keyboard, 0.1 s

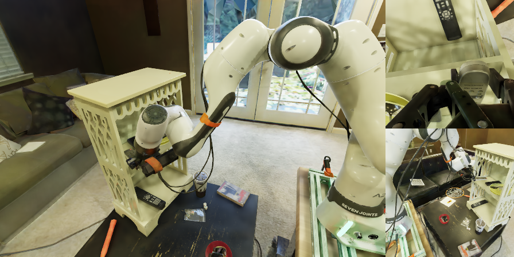R -239 529 603, -36 86 37, -73 -1 -68, 40. Camera 968, -2 52 86, 100 4 0

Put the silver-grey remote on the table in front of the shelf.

> x40
